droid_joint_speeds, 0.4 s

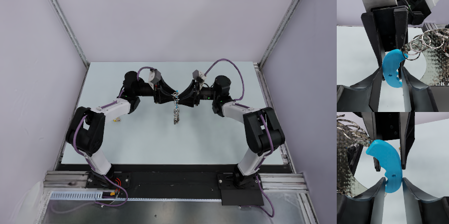R joints 18 99 53 46 -71 12, 324 -25 217, 1 100 -1, 98 -1 -18, 27. L joints -23 98 59 43 68 -7, 326 -3 250, -1 -100 3, -100 1 6, 29. Camera -192 11 952, 52 2 -85, 1 -100 -1

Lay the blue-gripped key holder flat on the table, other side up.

[0.00, 0.00, 0.00, 0.00, 0.00, 0.00, 0.50, 0.00, -0.01, 0.00, -0.01, 0.00, -0.01, 1.00]
